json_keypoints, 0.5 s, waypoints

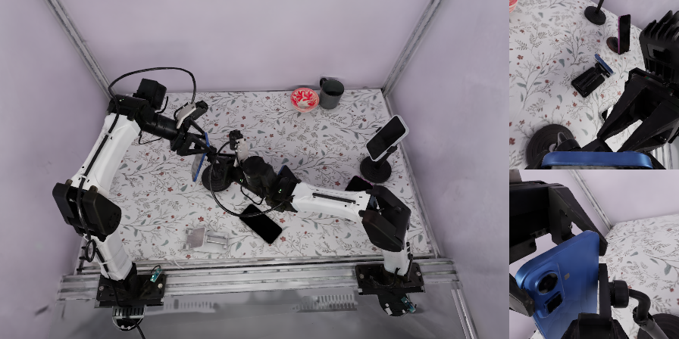R 322 124 227, 64 74 -20, 55 -62 -55, 24. L 353 152 265, -6 -82 -58, -91 -19 36, 71. Camera -107 32 971, 46 -3 -89, -4 -100 1
{"right": {"points": [244.8, 35.5, 251.1, 309.6, 138.1, 239.5, 333.8, 110.8, 215.4]}, "left": {"points": [359.7, 250.2, 334.4, 311.1, 143.7, 281.7, 394.2, 161.0, 248.8]}}

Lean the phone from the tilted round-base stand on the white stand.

{"right": {"points": [244.2, 36.4, 247.8, 317.4, 130.1, 228.2, 328.2, 117.2, 217.3]}, "left": {"points": [340.1, 266.2, 355.8, 308.2, 161.5, 300.8, 353.3, 169.3, 282.0]}}
